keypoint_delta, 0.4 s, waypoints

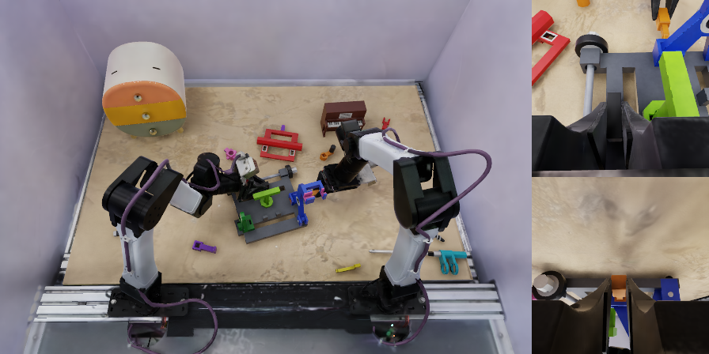R 163 926 468, -26 96 -6, 28 1 -96, 15. L -6 921 488, 92 26 29, 30 -1 -95, 14. Camera 966, 0 87 49, 100 0 0

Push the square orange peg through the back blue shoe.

R497501501501499484493498512 L500500500496500514504500487
